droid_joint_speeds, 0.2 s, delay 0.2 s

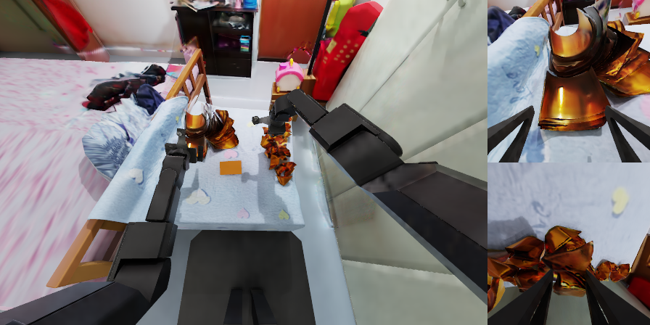R joints -53 9 44 -42 4 61 48, 689 -118 100, 23 2 -97, 97 -2 23, 42. L joints 5 -8 -1 85 1 0 -34, 601 265 91, 83 8 -55, 0 -99 -13, 99. Torso joints 136. Base. Camera 219 24 621, 50 -1 -87, 0 -100 1

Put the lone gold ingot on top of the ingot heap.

[-0.04, 0.01, 0.01, 0.08, 0.04, -0.03, -0.11, 0.60, 0.00, 0.00, 0.00, 0.00, 0.00, 0.00, 0.00, 0.01, 0.000, 0.000, 0.000, 0.00]
